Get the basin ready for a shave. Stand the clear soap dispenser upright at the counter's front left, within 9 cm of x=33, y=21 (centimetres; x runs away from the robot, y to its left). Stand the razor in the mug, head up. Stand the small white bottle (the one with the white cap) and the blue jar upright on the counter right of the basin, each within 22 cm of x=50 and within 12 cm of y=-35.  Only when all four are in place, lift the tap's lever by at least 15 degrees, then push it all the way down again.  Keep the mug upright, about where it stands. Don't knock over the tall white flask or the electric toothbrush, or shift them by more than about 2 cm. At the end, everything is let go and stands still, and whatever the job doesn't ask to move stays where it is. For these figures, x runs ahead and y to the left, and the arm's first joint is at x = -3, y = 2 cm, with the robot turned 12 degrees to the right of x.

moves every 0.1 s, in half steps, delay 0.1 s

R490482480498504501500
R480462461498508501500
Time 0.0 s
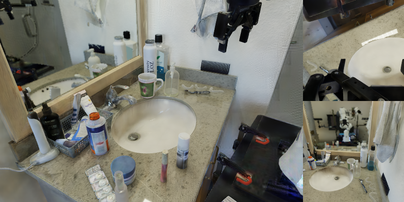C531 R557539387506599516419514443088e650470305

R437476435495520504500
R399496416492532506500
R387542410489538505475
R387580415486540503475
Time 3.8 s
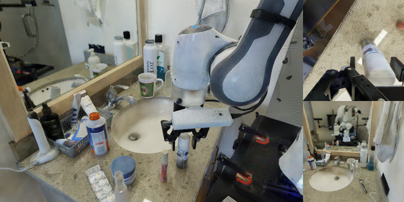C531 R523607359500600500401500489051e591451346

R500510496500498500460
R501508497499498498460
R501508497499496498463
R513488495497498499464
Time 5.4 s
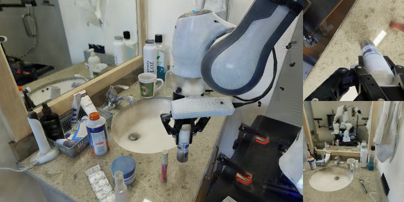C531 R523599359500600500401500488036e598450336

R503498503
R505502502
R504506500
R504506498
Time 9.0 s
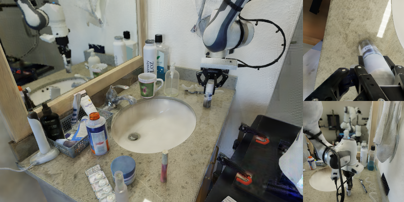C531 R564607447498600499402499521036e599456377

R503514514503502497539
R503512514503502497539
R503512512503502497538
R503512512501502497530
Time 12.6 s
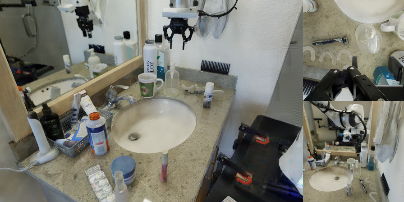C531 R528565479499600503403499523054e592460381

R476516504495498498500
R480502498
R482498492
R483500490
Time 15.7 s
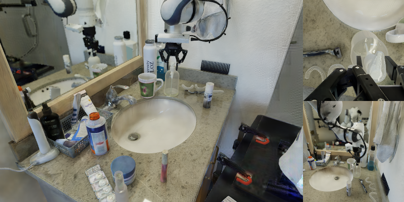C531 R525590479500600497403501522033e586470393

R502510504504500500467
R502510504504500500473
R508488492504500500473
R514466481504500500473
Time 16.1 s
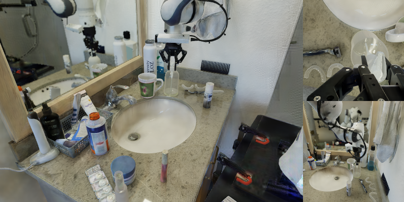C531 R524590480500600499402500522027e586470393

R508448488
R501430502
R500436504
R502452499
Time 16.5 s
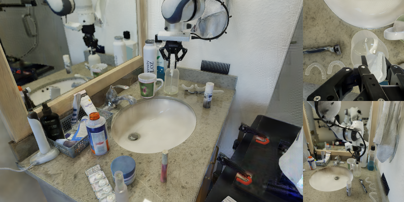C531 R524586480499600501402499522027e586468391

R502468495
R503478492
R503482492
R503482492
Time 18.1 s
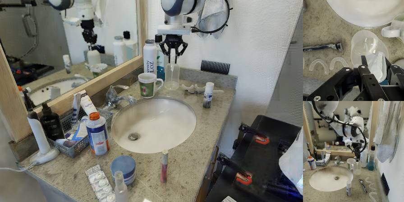C531 R525581480500600500403500522027e587467389

R500504500
R499504498
R497504499
R508494466500502500490
R518484434500506500490
R533468391500510500490
R544450361503512501490
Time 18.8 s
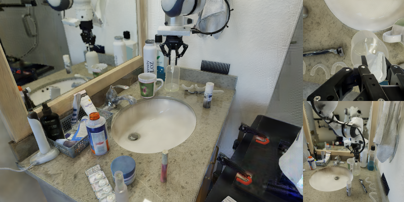C531 R525582474500600497403501524027e589464385

R556438341506514500490
R562434330508516499490
R565436326509516501490
R565438326509516501490
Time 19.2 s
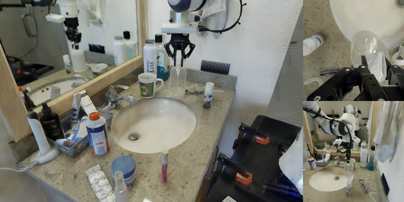C531 R531575451501600496405502531027e595455369

R559440329510518503490
R555442328510518503490
R546444328510518503490
R539446326509516501490
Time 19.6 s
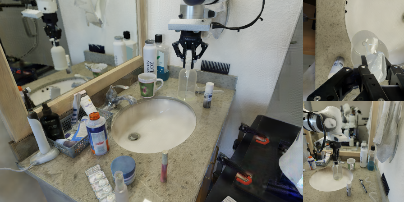C531 R537568427501600496408502538027e603449346

R527448324509516501490
R516450325509518501490
R503452328510518503490
R494456332508518503490
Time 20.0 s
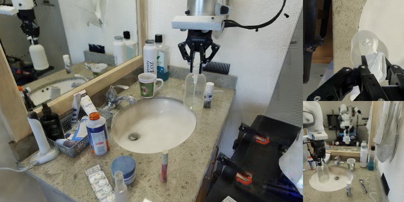C531 R538563401502600497411503546027e614451325

R480460335508518503490
R471464339508518503490
R456468345506518504490
R443472351506518504490
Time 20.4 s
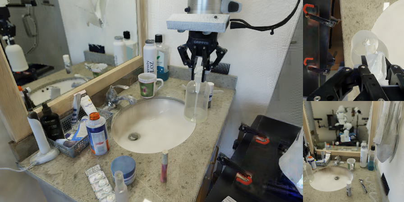C531 R533559376502600498415502553027e624457311

R432476355504516505490
R424476356503516503490
R415474356501516502490
R410472355499516503490
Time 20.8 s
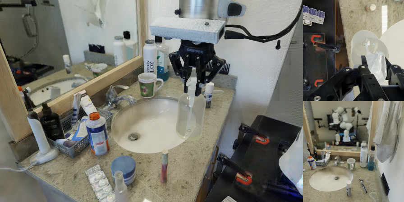C531 R523558354501600501420500560027e628459306

R405476353496516502490
R402484350496516502490
R415528373494512500490
R426572399494510500490
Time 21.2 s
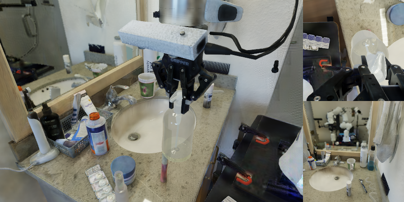C531 R512558333501600503425499566027e623459306

R444616443494508502490
R458642472493506503490
R469630489491504504490
R476612495491502504490
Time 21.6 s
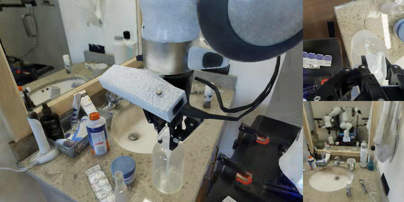C531 R508577326502600503426499568027e612455311

R478580494493500503490
R476560495
R475538493
R475524493
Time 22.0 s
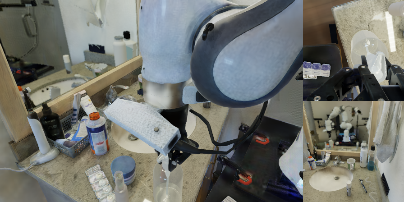C531 R508589326503600500427502568027e602453318

R478512494500500506490
R480508498500500506490
R486510497500498506539
R488510498500498504539
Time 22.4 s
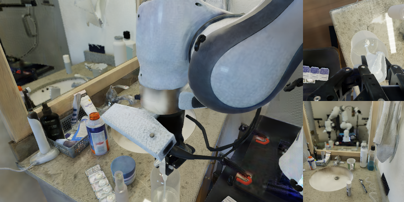C531 R506590326502600500427501569027e598452321

R491510499500498504538
R489506500500498504530
R485500500502498504522
R483498501502498506513
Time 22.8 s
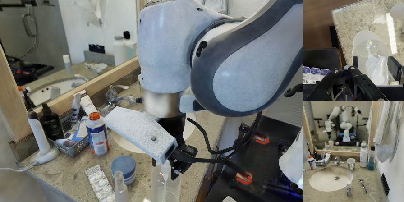C531 R507591325502600500427502568061e597452323

R487496499502498504505
R491496499
R494496500
R496496500
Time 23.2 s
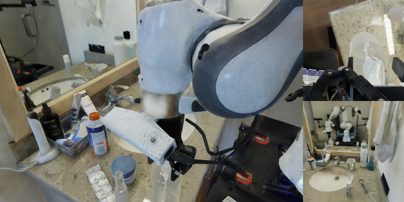C531 R506591325500600500426500568066e597452324

R496496500
R497498499
R498498501
hold
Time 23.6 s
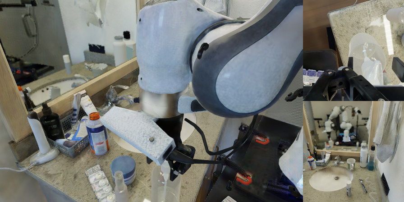C531 R505591325500600500426500568066e597452324

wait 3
R515474500
R528448499
R517416504
R499390509
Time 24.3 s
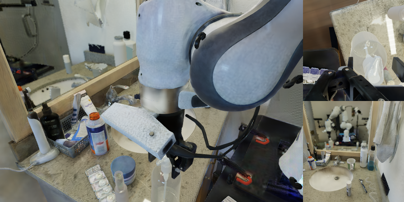C531 R507588326502600498428503569066e600452322

R451394533504496505500
R411410552502496506500
R396462567499496503522
R399512576497498497522
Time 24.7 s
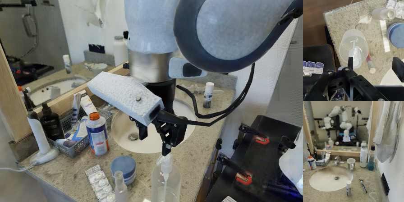C531 R497574333498600505427496568069e601452322

R424530546490500496519
R431538517481500501510
R440542497478500505500
R435568499480500504500
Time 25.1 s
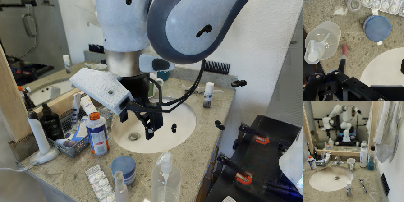C531 R488578345500600509427494568088e588452343

R437604500481500501500
R442632502484500498500
R459632491485500495500
R471616482488498496500e409564548
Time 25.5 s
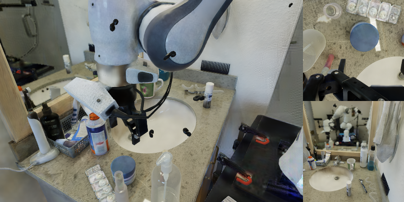C531 R480592350499600503427497568088e577459367

R480574478492498497500e439538514
R487538479
R491510482
R493498488
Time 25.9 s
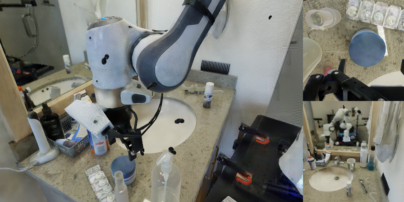C531 R478602349501600499427501569088e569466373

R498498490
R501502491
R503502492
R502498495
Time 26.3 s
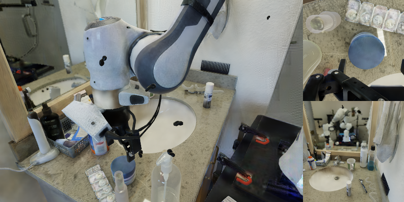C531 R477602348501600499427501568088e568466372

R502496499
R503494501
R503496503
R504498500
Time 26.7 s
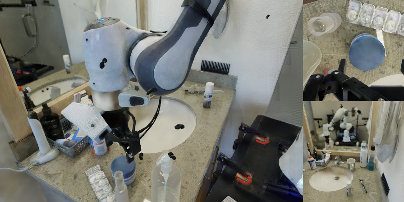C531 R477602348500600500426500568088e568466371

R506500498
R507502497
R507502497
R506502498
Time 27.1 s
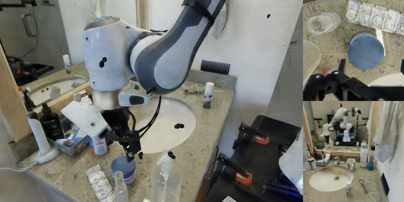C531 R477602348500600500427500568088e568465371

hold
hold
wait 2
R500522500500486500500
R501544497500472500500
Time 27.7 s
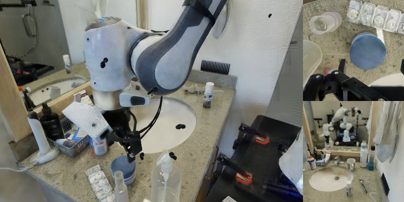C531 R478602347500600500427500568088e568465371

R501570497500466500500
R500588494498468501500
R496594491496478500500e443552519
R492594490496484500500e441554514
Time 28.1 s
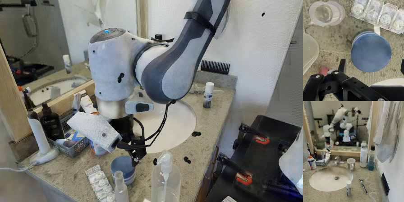C531 R479610348500600501419499558088e565468371

R490576491497490499500
R486560493500492500500
R482542494500492500500
R481534497
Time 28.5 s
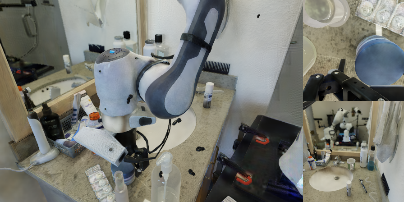C531 R480618347500600500417500556088e560471371

R483528496500496500460
R483526496500496500460e476520499
R485524495500496500460e478518498
R489524494500496500460
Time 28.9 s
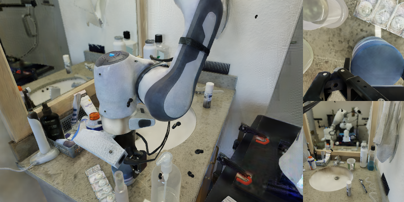C531 R479619348499600501417499555071e559472371

R492522492497498499460
R495522493497498499460
R508502494497498497460
R521480493
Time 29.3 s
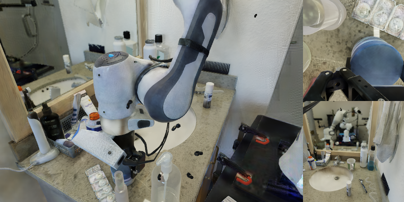C531 R479619348499600501416498555071e559472370

R508462494
R494444496
R494448502
R500462506e521478487
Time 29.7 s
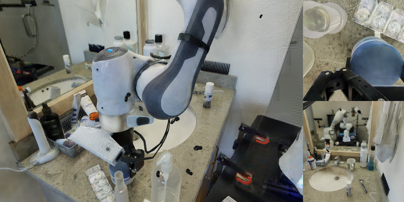C531 R477614346498600499417499556071e561471370

R507478506e513486490
R510488504502496495490
R512494502502496495490
R512496502502496495490
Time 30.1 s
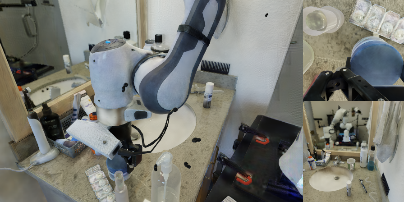C531 R477612347498600499417499555071e562469369

R509494501
R506494500
R504494498
R502496499
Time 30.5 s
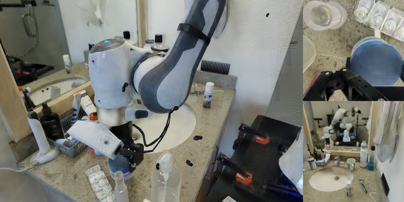C531 R478612347500600500416500554071e562469368

hold
hold
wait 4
R513474516
R527446530500498500490
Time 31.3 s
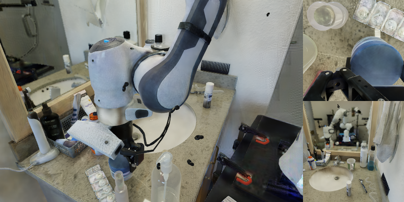C531 R478611347500600500416501554071e564467368

R536430576500490500490
R541422615503486501490
R545434646504484500490
R549448657504484500490
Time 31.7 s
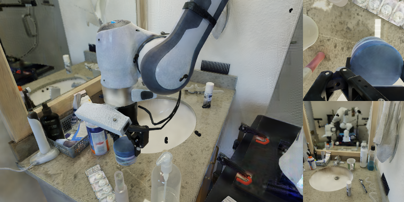C531 R482603357500600498414501550071e571463369

R549464657503484501490
R547474651501486502490
R545478650501484502490
R543480651500484500490e529494512
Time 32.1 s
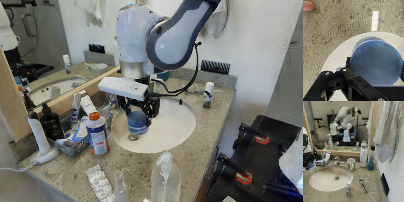C531 R491597385500600500410500543071e581459370

R543480651500482500490e524496516
R540478654502482499490
R536474656502482499490
R535472659500482500490
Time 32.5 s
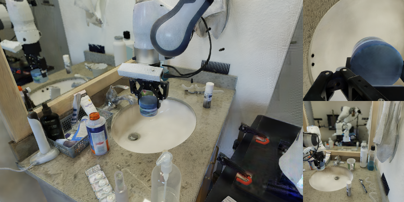C531 R498595405500600500407500536071e585458372

R536472660500482500490
R535474663498484501490
R532478662498484501490
R529484661496484502490
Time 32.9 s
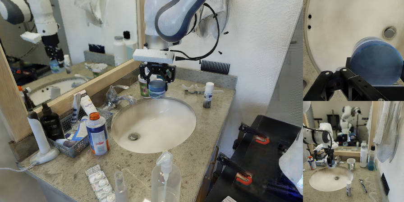C531 R507589432501600502404500527071e590459377

R526486662494482502490
R527490666494482502490
R527494671494482500490e498552585
R528500674496482500490e495560588
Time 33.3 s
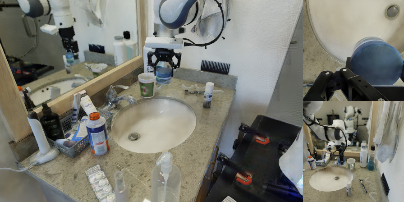C531 R514585454500600502402500518071e592462384

R528520672496482500490
R526540669496480500490
R523580657496482500490
R523614651497484499490
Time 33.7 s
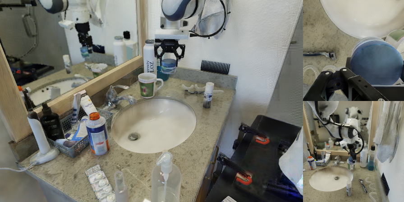C531 R521584477499600501400499509071e593469394

R518650622499490498490
R512676599498494496490
R503666570
R493648552
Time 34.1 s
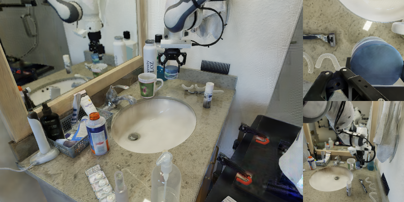C531 R525603489499600498400499506071e592482406

R488616539
R490590532507498497490
R492566529507498497490
R496552528507500497490
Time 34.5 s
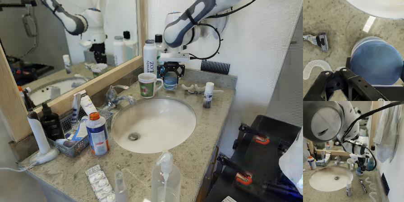C531 R524616490498600497400498505071e590490412

R498544527507500497490e476532510
R500540526507500495490e478530509
R499538524507500495517
R497536519506500498517
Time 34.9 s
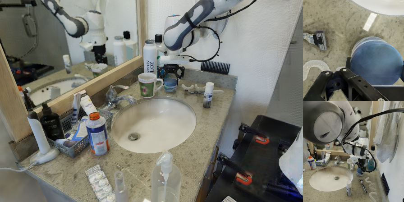C531 R524618491499600498400499505071e589492412

R497534519506500498517
R499534518504500498511
R501534517
R501534517
